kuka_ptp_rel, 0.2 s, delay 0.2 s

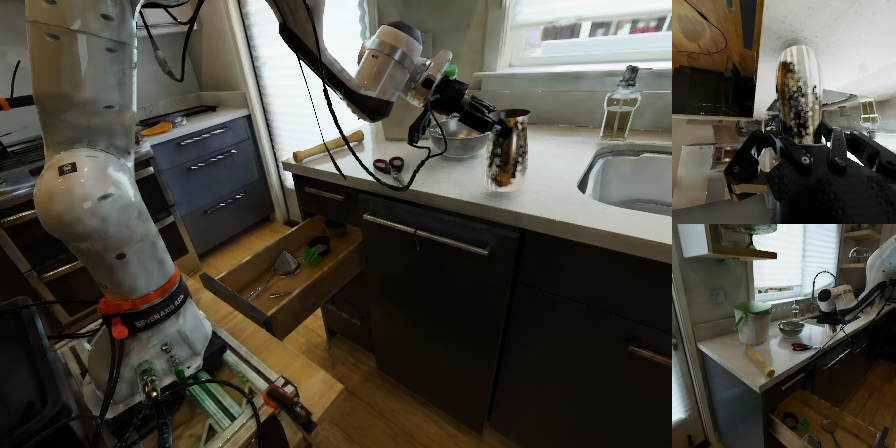R joints -16 21 -3 -106 -82 136 114, 655 -361 143, 25 -83 -49, 96 29 -2, 69. Camera -81 -571 368, 60 62 -50, 66 -74 -13

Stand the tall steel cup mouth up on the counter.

PTP_REL {A1 -0.08, A2 0.30, A3 -0.05, A4 -0.18, A5 -0.56, A6 0.51, A7 0.60}
GRIP(29.1)
